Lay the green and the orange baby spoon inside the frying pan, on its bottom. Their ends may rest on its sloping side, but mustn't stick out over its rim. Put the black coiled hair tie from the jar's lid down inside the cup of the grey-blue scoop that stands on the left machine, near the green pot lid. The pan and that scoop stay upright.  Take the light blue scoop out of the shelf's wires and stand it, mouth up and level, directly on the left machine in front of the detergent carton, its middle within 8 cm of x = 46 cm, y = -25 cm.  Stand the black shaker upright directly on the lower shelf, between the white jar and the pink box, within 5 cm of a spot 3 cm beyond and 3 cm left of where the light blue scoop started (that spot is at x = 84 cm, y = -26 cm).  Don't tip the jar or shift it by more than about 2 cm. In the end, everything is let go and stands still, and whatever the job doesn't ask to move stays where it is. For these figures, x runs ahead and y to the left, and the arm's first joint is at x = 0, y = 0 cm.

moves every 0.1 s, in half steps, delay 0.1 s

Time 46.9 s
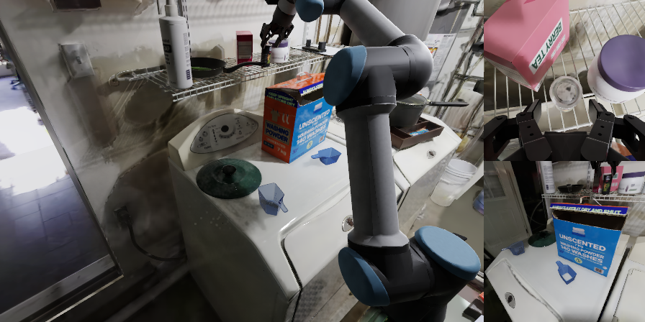C535 R527544529473584547587501549061

R525416454502500500524
R519434463502500502512
R508462480502500502507
R504474489
R501486494
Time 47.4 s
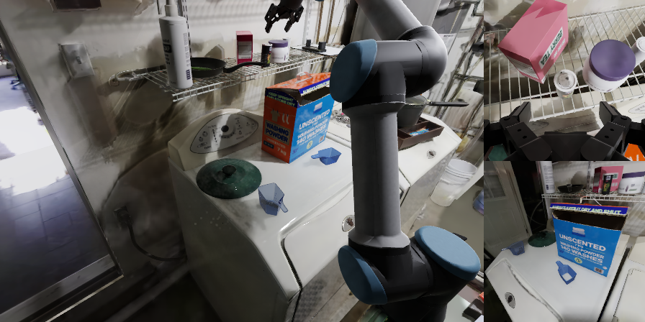C535 R531531522472583548587501549085

R501490496
R501492496
R499490496
R500494498
R500494498
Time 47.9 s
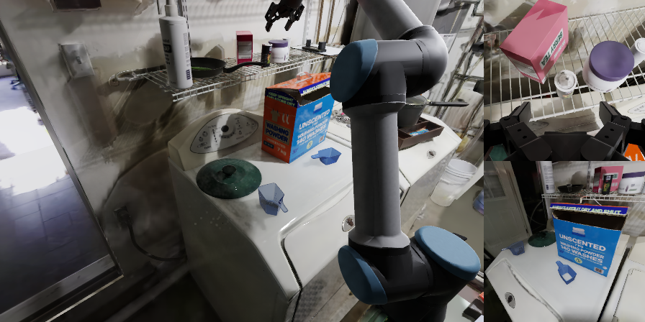C535 R531530522472583548587501549085

R500496498
hold
hold
hold
hold
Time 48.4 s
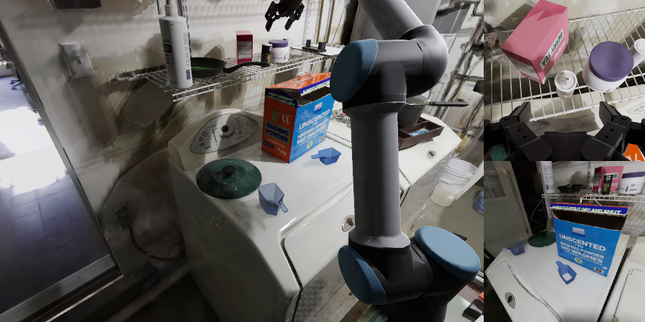C535 R531530522472583548587501549085

hold
hold
hold
hold
hold
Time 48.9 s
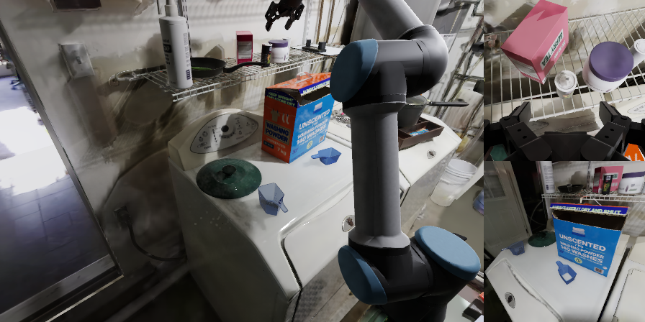C535 R531530522472583548587501549085

hold
hold
hold
hold
hold
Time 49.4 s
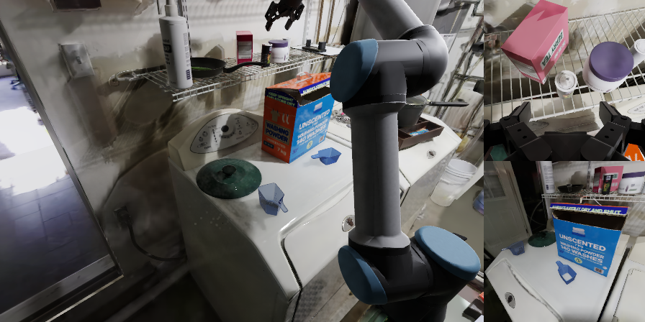C535 R531530522472583548587501549085

done
